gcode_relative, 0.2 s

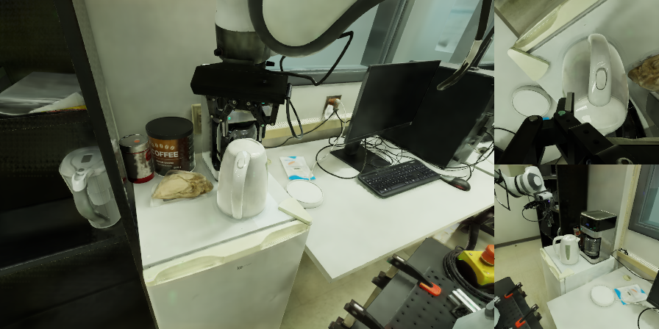R 527 219 435, 16 -17 -97, 72 70 -1, 71. Camera 162 498 659, 65 -53 -55, -59 -80 7

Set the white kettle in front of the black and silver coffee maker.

G91 G1 X0.3 Y-0.2 Z0.2 A0.0 B0.0 C0.0 S70.4
